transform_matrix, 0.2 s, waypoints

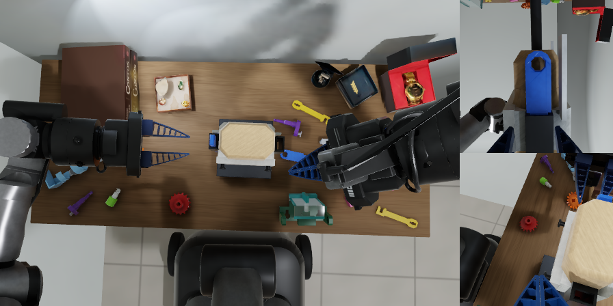R 297 -81 375, -19 70 -69, 96 29 3, 0. L 344 118 250, -1 -97 -26, 100 -1 0, 30. Camera 292 5 858, 6 4 -100, 1 -100 -4
right matrix: -0.222 0.957 -0.189 0.297 0.649 0.290 0.703 -0.081 0.728 0.034 -0.685 0.375; gripper: 0.000
left matrix: 0.002 1.000 -0.014 0.344 0.256 -0.014 -0.967 0.118 -0.967 -0.002 -0.256 0.250; gripper: 0.030

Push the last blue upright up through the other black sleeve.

right matrix: -0.061 0.982 -0.178 0.298 0.593 0.179 0.785 -0.121 0.803 -0.058 -0.593 0.375
left matrix: 0.005 1.000 -0.011 0.344 0.252 -0.012 -0.968 0.118 -0.968 0.002 -0.252 0.250; gripper: 0.029
